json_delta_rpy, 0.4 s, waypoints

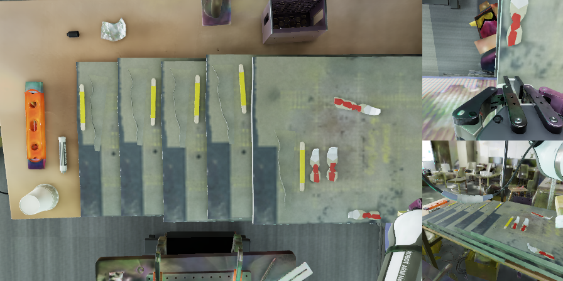R 372 -493 126, -1 0 -100, 100 5 -1, 14. Camera 614 9 1046, -6 -1 -100, 2 -100 1

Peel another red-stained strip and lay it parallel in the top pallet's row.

{"arm": {"position": {"x": 0.5, "y": 0.4, "z": 88.1}, "rotation": {"roll": 0.1, "pitch": 0.0, "yaw": 0.0}, "grip": 0.00}}
